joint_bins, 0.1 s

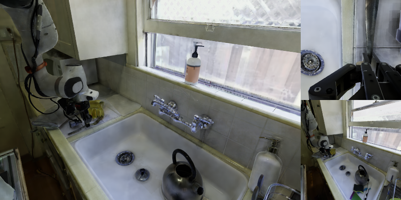R joints 35 27 -1 -138 -5 168 36, 405 274 17, 3 0 -100, -3 100 0, 10. Camera 174 -527 575, 59 67 -46, 76 -65 2

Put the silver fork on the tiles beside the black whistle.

128 126 128 127 128 128 128 99
